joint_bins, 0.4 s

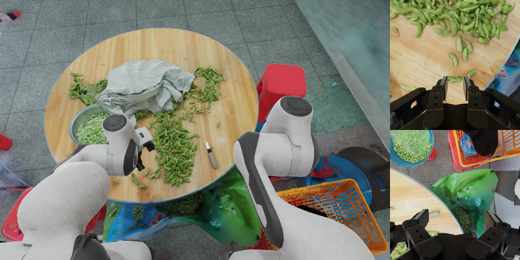R joints 0 -42 0 -154 1 111 45, 325 -226 304, 0 1 -100, -100 0 0, 85. L joints 7 -19 -8 -162 -4 144 11, 365 233 150, 1 1 -100, -80 -61 -2, 26. Camera 6 -21 1063, 50 3 -87, 4 -100 -1

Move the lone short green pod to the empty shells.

128 128 128 128 128 128 128 255 136 163 120 131 135 159 87 77
